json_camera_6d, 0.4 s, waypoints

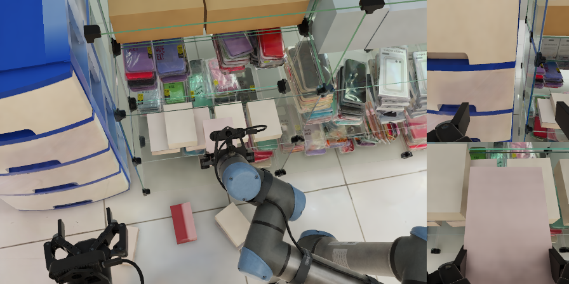R 25 29 1180, -12 -19 97, 99 -13 9, 79. L -252 144 828, -26 -72 65, 97 -22 13, 88. Camera 1527, 4 -39 -92
{"right": {"position": [0.025, 0.029, 1.180], "rotation": [-0.110, -0.973, -0.202, 0.987, -0.130, 0.093], "gripper": 0.079}, "left": {"position": [-0.252, 0.144, 0.828], "rotation": [-0.048, -0.658, -0.751, 0.966, -0.223, 0.134], "gripper": 0.088}}

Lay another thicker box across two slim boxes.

{"right": {"position": [0.019, 0.000, 1.212], "rotation": [-0.112, -0.973, -0.201, 0.987, -0.133, 0.091], "gripper": 0.068}, "left": {"position": [-0.252, 0.144, 0.828], "rotation": [-0.048, -0.658, -0.751, 0.966, -0.223, 0.134], "gripper": 0.088}}
